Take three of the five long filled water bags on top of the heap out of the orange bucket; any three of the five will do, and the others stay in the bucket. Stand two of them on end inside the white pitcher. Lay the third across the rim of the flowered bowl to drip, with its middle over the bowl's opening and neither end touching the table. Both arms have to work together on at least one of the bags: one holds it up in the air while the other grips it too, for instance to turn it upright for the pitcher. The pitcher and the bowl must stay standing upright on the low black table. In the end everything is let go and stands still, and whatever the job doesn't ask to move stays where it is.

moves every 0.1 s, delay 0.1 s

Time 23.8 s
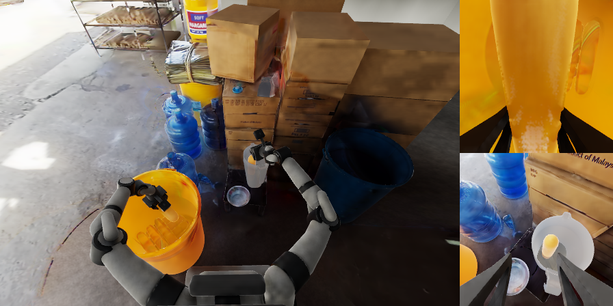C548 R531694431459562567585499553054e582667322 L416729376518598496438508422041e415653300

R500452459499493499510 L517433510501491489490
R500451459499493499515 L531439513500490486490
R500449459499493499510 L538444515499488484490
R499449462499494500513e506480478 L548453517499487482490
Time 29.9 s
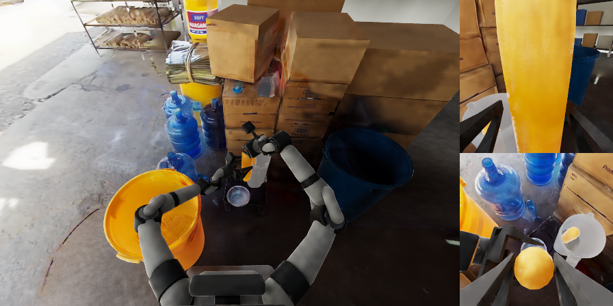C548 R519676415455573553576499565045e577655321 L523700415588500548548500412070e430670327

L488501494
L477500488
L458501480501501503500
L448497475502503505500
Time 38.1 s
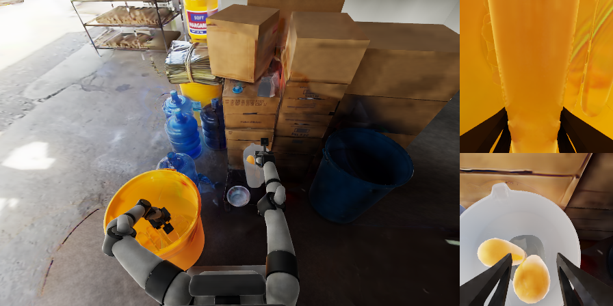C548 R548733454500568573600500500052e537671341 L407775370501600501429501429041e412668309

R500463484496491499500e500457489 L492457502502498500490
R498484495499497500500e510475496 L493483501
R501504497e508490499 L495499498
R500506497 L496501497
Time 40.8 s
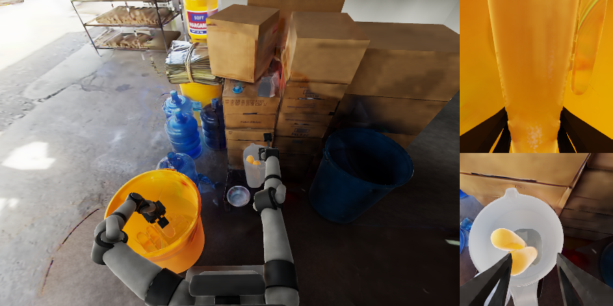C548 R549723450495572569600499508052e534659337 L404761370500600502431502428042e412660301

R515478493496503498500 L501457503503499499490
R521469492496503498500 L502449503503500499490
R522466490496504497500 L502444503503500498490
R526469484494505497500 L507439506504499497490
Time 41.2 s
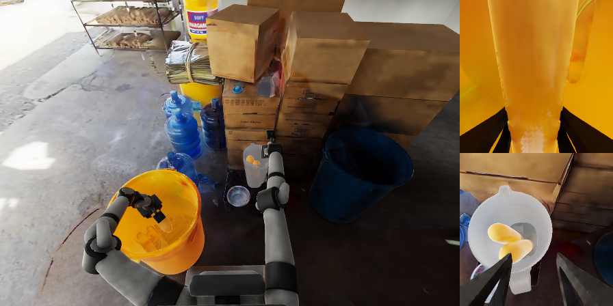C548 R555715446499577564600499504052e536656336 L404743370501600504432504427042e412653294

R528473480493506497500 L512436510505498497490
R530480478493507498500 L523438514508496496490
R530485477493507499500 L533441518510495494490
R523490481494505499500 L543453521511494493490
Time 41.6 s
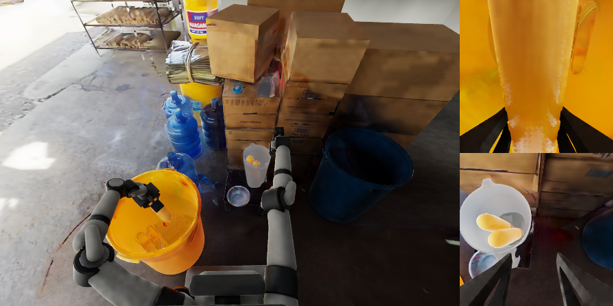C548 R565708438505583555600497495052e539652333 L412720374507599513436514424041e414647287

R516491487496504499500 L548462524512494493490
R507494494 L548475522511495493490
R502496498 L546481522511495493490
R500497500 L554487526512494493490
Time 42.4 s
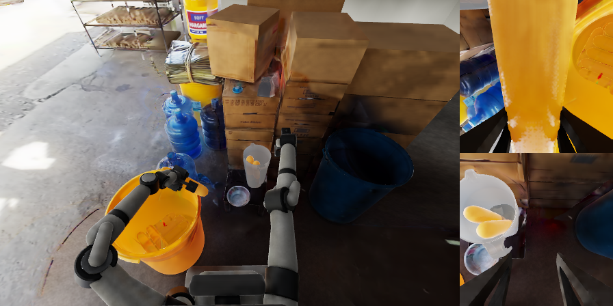C548 R569706434507585552600496492052e541651333 L452707395518587546458549423042e421641289

L569507530511496493490
L568515528509496494490
L568518528509496494490
L567521528509497494490
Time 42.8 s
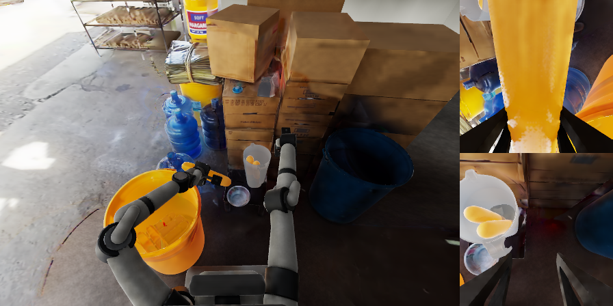C548 R569706434508585552600496492052e541651332 L481712408521577560469563429042e431644306

L568525527508498494490
L558533527508496495490
L553541526507496495490
L544554520505498496490
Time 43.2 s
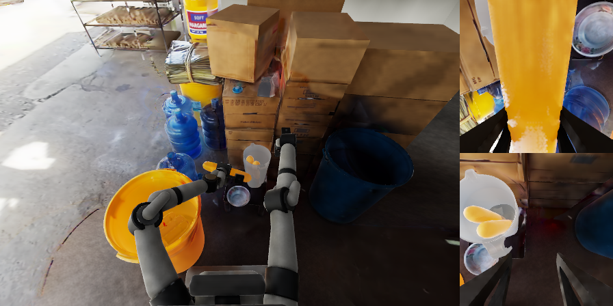C548 R569706434508585552600496492052e541651332 L500723418522570568476571434042e441653321

L537561517504499497490
L526566512
L517567510
L512566508
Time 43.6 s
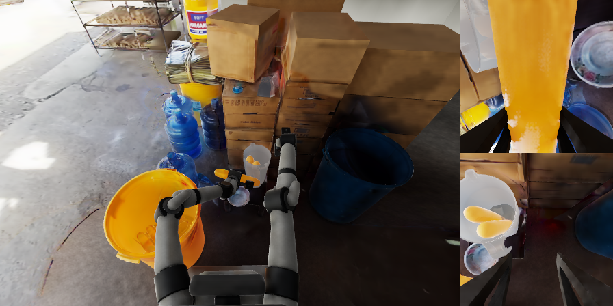C548 R569706434508585552600496492052e541651332 L510748423522568570478573435042e451670334

L511564507
L511548504
L513533501
L511513501
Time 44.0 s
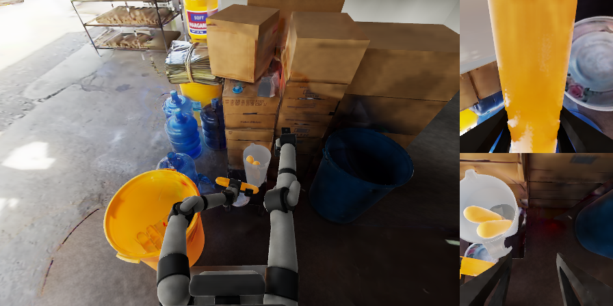C548 R569706434508585552600496492052e541651332 L511769425521569569479572434042e456685338

L507501502
L505496503
L505495503
L505495503
L505495503
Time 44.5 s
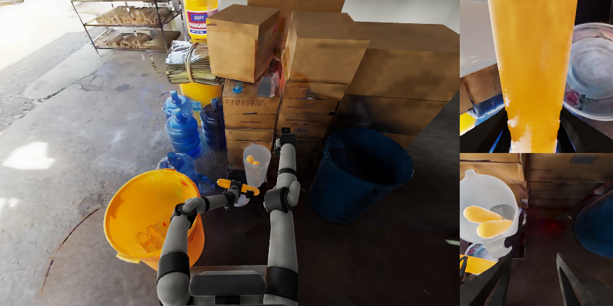C548 R569706434508585552600496492052e541651332 L512770425521569570479573435042e457687338

L504497502
L502499501
hold
hold
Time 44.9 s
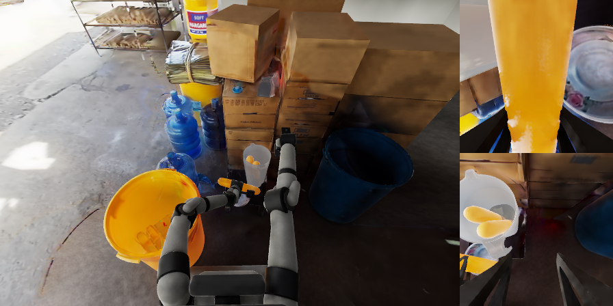C548 R569706434508585552600496492052e541651332 L512770426522567570479574436042e458689338

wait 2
L501510500
L502521501
L503534499
L505540498
L506533497
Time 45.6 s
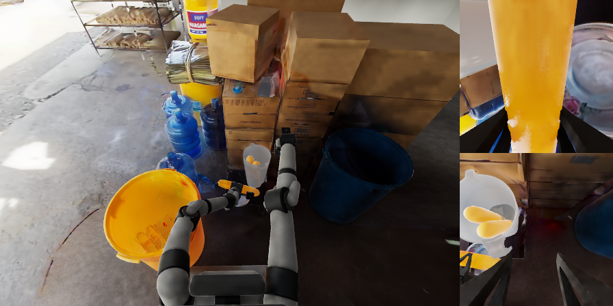C548 R569706434508585552600496492052e541651332 L512782427521567571479574436042e461696338

L505524497
L505516498
L503513499
L502508498
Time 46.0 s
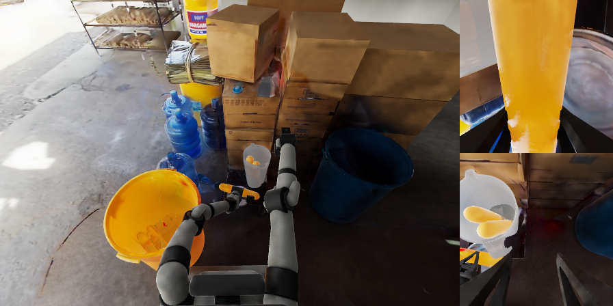C548 R569706434508585552600496492052e541651332 L513788427522567571479574436042e464701338

L502503498
L502500499500500500514
L502500499
hold
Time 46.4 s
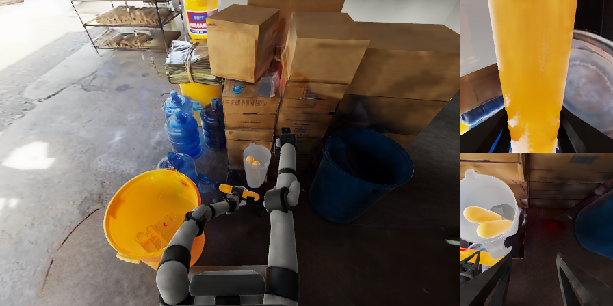C548 R569706434508585552600496492052e541651332 L514788427522567571479574437051e465702337

L500502499499500500493
L500502498499500500491
L499502499499500500494
L499502499
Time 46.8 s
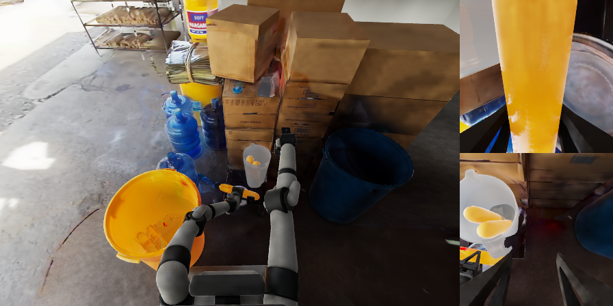C548 R569706434508585552600496492052e541651332 L514788427522567571479574437046e465702337

L499502499
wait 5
L500500500500500500521
L500500500500500500521
L500500500500500501513
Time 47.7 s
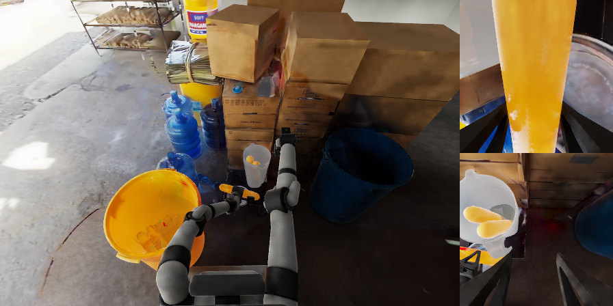C548 R569706434508585552600496492052e541651332 L514788427522567571479574436065e465702337

hold
hold
hold
hold
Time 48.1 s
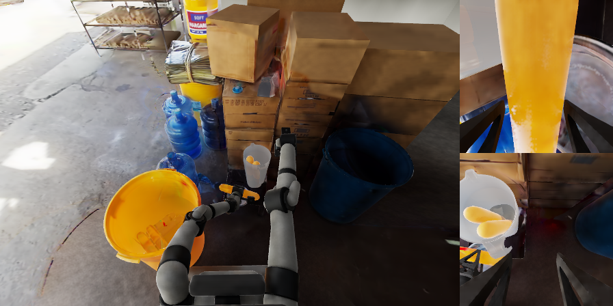C548 R569706434508585552600496492052e541651332 L514788427523567571479574436066e463701338

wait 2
L496492492
L493484483
L490472472
L483463467
L480460466
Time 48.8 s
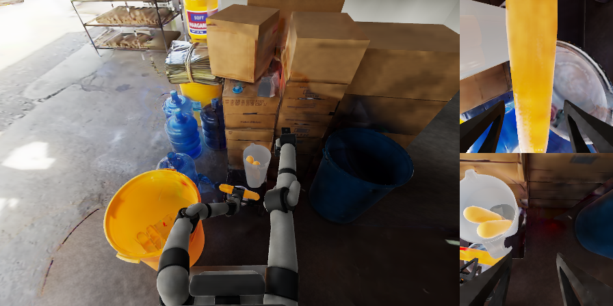C548 R569706434508585552600496492052e541651332 L513780415523568570478573435066e455692337

L480460468
L484470476e470479492
L489479482e474490493
L492491492
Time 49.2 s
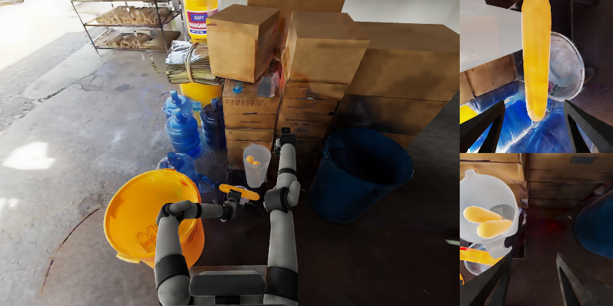C548 R569706434508585552600496492052e541651332 L507766405522567571479575437066e445682335

L496500495
hold
hold
hold
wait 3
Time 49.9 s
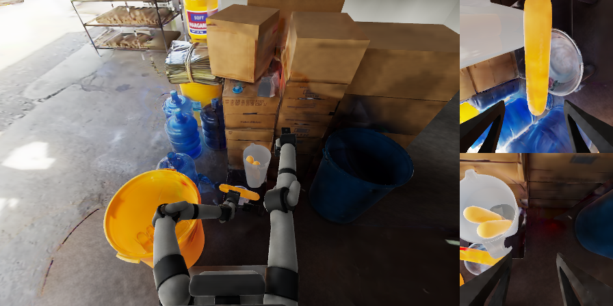C548 R569706434508585552600496492052e541651332 L507766404522567571479575437066e442681334

hold
hold
hold
hold
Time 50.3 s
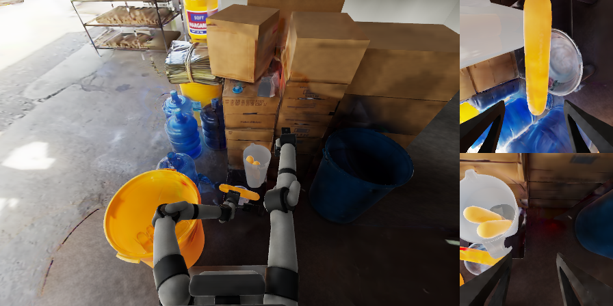C548 R569706434508585552600496492052e541651332 L507766404522567571479575437066e442681334

hold
hold
hold
hold
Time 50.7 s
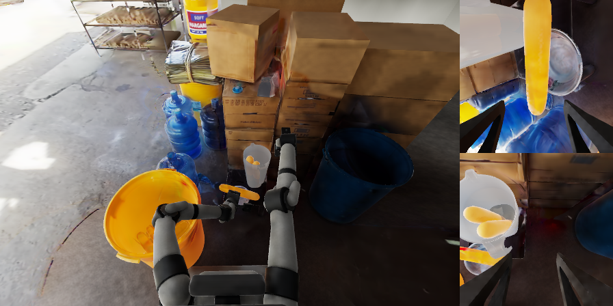C548 R569706434508585552600496492052e541651332 L507766404522567571479574437066e442681334

done
